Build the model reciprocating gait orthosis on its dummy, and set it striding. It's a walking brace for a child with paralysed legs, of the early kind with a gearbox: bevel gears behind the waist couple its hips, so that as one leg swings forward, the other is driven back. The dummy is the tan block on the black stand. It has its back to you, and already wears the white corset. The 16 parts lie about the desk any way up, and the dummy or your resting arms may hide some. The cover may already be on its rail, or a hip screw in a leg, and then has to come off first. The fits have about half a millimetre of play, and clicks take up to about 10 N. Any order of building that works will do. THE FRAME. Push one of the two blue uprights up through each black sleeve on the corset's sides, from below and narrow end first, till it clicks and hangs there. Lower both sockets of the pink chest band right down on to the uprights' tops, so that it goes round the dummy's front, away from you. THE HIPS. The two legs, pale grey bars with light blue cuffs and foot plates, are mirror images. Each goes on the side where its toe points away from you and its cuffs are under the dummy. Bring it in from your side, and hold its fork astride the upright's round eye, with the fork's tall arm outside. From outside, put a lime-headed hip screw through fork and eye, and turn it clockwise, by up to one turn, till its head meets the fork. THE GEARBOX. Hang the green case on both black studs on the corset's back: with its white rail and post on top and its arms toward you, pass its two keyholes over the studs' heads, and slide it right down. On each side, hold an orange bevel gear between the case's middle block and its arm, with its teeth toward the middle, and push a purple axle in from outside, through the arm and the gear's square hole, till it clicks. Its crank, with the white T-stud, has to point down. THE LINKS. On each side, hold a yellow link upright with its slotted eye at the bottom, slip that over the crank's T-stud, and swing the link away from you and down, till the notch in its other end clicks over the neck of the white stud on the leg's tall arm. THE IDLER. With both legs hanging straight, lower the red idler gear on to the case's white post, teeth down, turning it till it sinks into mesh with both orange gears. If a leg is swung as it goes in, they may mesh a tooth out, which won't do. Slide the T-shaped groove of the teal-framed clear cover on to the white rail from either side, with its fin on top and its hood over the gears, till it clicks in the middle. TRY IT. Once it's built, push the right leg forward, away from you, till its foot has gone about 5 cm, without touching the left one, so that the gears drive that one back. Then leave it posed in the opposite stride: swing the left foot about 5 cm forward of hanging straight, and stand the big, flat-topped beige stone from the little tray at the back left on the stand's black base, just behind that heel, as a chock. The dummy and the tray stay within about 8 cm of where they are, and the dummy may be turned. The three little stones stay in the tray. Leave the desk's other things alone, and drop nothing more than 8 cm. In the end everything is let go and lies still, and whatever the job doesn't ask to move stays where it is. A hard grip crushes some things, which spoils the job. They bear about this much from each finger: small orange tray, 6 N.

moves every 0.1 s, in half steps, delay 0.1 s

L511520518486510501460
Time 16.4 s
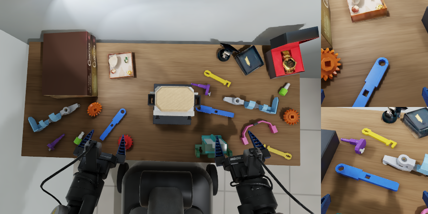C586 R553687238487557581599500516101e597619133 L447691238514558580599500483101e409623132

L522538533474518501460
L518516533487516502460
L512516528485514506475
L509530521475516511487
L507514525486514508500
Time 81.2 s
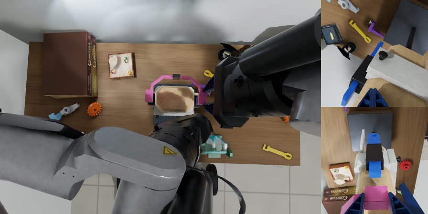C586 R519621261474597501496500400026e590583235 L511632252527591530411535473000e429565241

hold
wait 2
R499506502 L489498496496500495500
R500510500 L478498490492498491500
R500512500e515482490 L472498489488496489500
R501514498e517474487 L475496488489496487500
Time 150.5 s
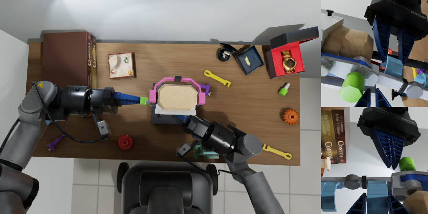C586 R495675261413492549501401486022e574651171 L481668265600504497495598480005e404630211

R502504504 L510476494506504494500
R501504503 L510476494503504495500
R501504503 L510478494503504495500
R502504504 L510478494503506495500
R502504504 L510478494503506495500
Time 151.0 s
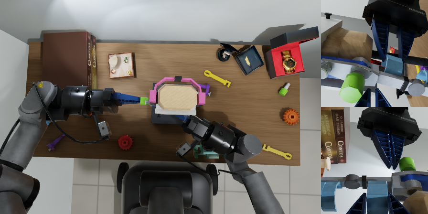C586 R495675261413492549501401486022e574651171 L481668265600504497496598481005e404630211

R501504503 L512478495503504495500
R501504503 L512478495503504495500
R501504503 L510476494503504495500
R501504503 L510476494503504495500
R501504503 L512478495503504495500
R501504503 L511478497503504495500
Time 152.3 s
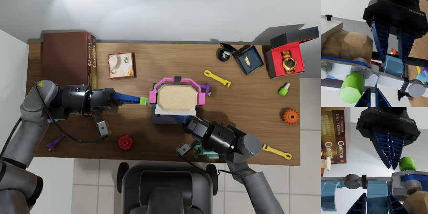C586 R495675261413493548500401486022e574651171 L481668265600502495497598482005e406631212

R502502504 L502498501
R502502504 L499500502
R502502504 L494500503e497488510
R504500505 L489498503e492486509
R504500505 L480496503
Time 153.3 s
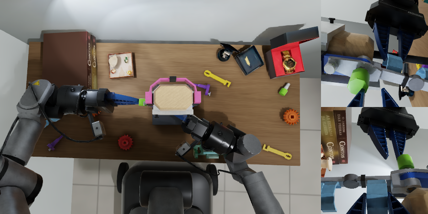C586 R495676261413493549500401486022e574651171 L477668265600500494499598483029e406629214

L493476501
L496484502
L496494502
Le492488502
Le492488502
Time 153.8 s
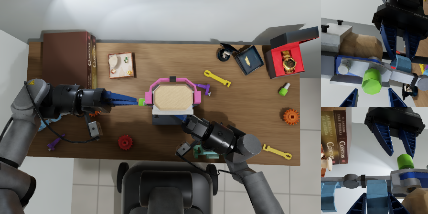C586 R495676261413493549500401486022e574651171 L476665264600500494499598483031e403627213

hold
hold
hold
hold
hold
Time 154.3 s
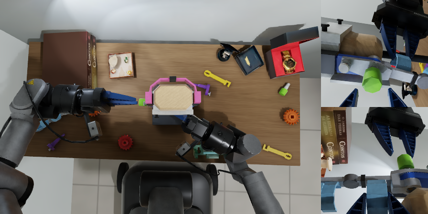C586 R495676261413493549500401486022e574651171 L476665265600501494498598483031e403627213

hold
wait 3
R503498499
R503498499502500501490
R504500498
R504498498503500502490
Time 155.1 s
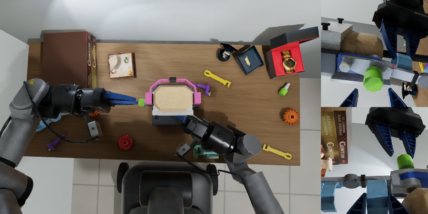C586 R495676261413493548500401486022e574651171 L476665265600501494498599483031e403626214

hold
hold
hold
hold
hold
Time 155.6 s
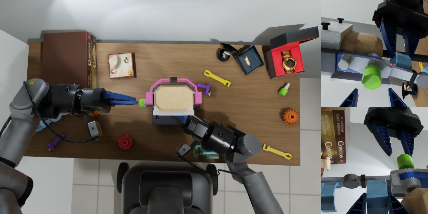C586 R495676261413492548501401484022e573652171 L476665265600501494498599483031e402626213

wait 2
R499502497
R499504497
R499504497
R498506496
R498506496
R498506496
R498506496
R498506496
R498506496
R498506496
R498506496
R498506496
R498506496
R498506496
R498506496
R498506496
R498506496
R498506496 L500498496500496500500
R498506496 L500498491500490500500
R498506495 L500498488498490499500
R498506495 L498500492454496499500
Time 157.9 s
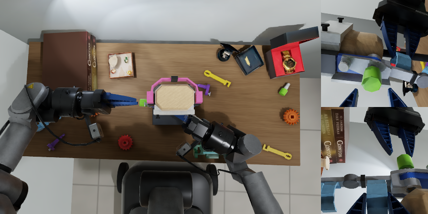C586 R495675261413491549501401484022e573652171 L476664264600501499499599483031e400625211

R498506496 L498500499410498500500
R498506496 L500502500399500500500
R498506496 L501502498399502500500
R498506496 L498502499401502501500
R498506496 L498502499400500503500
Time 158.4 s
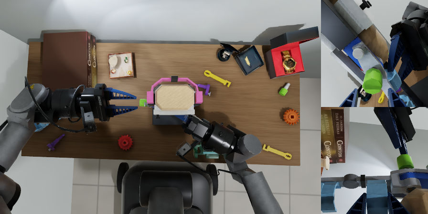C586 R495675261413491549501401484022e573652171 L476665263600499499500545411031e398622213

R498506496 L498502499400500503500
R498506495 L501502498401500501500
R498506495 L501502498399500500500
R498506496 L499502497399502500500
R498506496 L501502498401502501500
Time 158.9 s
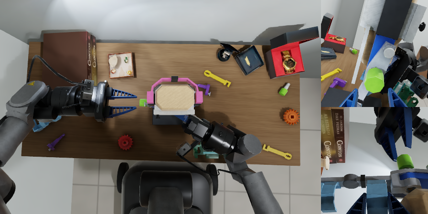C586 R495675261413491549501401484022e573652171 L475665263600500500500451413031e400619217

R498506496 L503502499401500501500
R498506496 L501502498399500500500
R498506496 L500502496399500500500
R498506496 L502500497399500500500
R498506495 L502500497400500498500
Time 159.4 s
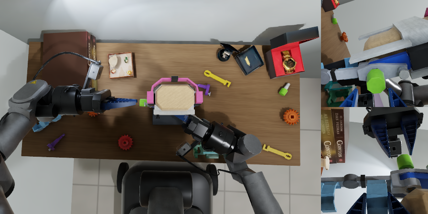C586 R495675261413491549501401484022e573652171 L475665262600500501500400492031e402618220

R498506496 L501500498400500498500
R498506496 L502502497399502500500
R498506496 L502500497399502500500
R498506495 L502500497401502501500e497500498
R498506496 L502500497401502501500e496500495
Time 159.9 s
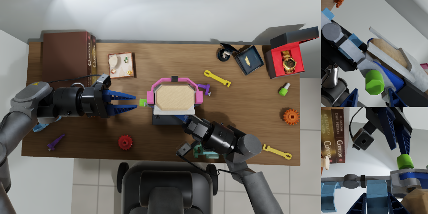C586 R495675261413491549501401484022e573652171 L476664262600501499501438579031e403617222

R498506496 L499500502402498499500
R498506495 L500500500444498501500
R498506496 L501500498488500500500
R498506496
R498506496
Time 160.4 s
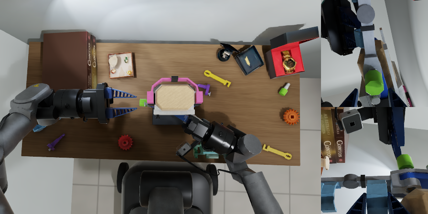C586 R495675261413491549501401484022e573652171 L475664262600501500500477597031e402616222

R498506495
R498506495
R498506496
R498506496
R498506496
R498506496
R498506495
R498506495
R498506496
R498506496 L504500500499502502500
R498506496 L512500500
R498506495 L515498502498504503500
R498506495 L516498500497504505500
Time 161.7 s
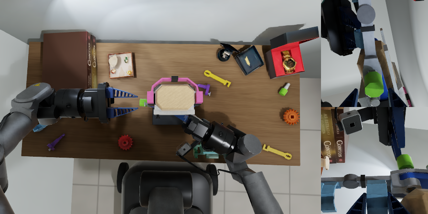C586 R495675261413491549501401484022e573652171 L477664262600502499501479598031e402616222

R498506496 L515498502
R498506496 L510498499498502503500
R498506496 L507500499
R498506495 L506500501500502504500
R498506495 L509500500498504503500
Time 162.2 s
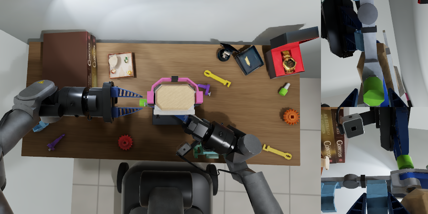C586 R495675261413491549501401484022e573652171 L481664262600504497504481598031e402614223

R498506496 L509498500
R498506496 L504500500e498504496
R498506495
R498506495 L501500503502500501477
R498506496 L502500501501500503477
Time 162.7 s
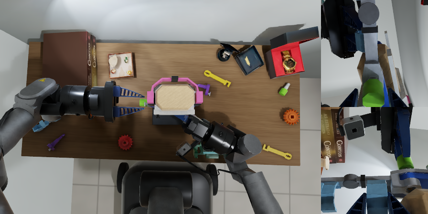C586 R495675261413491549501401484022e573652171 L481663262600505495505481598021e403614224

R498506496 L500500500500500500488
R498506495 L500500500500500500488
R497508494 L500500500500500500488
R496506495
R498506496
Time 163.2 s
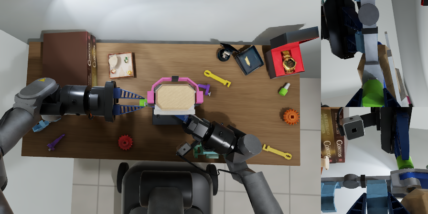C586 R495675261413491549501401484022e573652171 L482663262600505495506481598020e403614223

R498506495
R498506496
R496506495
R497506494
R497508494
R498506496
R498506496
R498506496
R498506495
R498506495
R496506495
R496506495 L501502498500496496490
R496506495 L503502499501490489490
R498506495 L503502499523494492490
R498508495 L503500499543498497490
R496508495 L503500499548500500490
R496508495 L503502499548500500490
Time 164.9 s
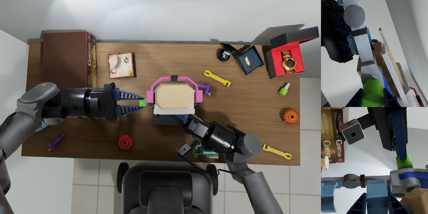C586 R496675261413491549501401484022e573652171 L481664262600501500501456590020e402617221

R496508495 L503502499548500500490
R496508495 L504502498549502498490
R496508495 L504502498549502498490
R497508494 L504502498548500500490
R497508494 L503502499541500500490
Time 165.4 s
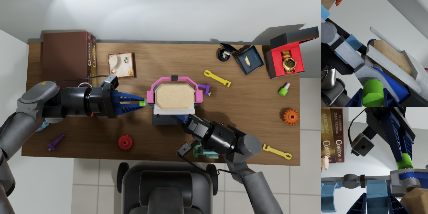C586 R496675261413491549501401484022e573652171 L482664262600501500500420560021e402618220

R496508495 L504502498532500500490
R497508494 L504502498530500501490
R497508494 L504502498530502501490
R496508495 L504502498530502501490e502514492
R497508494 L504502498529500498490e501514489
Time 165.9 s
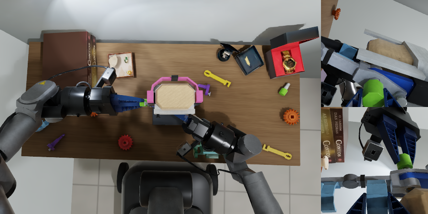C586 R496675261413491549501401484022e573652171 L482664262600501500502406534020e402619219

R497508494 L504502498529500498490
R496508495 L504502498530502501490
R497508494 L504502498518502501490
R497508494 L504502498
R496508495 L504502498
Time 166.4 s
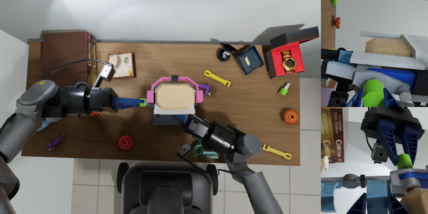C586 R496675261413491549501401484022e573652170 L482664262600501500501401515020e402620218

R496508495 L504502498
R497508494 L504502498
R497508494 L504502498
R496508495 L504502498
R497508494 L504502498
R497508494 L504502498
R496508495 L504502498
R496508495 L504502498
R497508494 L504502498
R497508494 L504502498
R497508494496500500490 L502502497
R496508491494500499490 L502502497
R496506491492500498490 L502502497
R498504492494498499490 L500500496501500498490
R499500493494498499490
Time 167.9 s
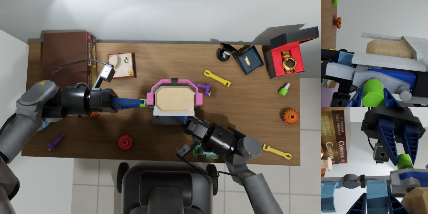C586 R495676260413493549502401488022e574651169 L481665261600501500501401515021e402621218

R498500495493500501490 L502498497
R499498493493500501490 L502498497504500498490
R498498492493500501490 L500498496
R498500495
R498500496
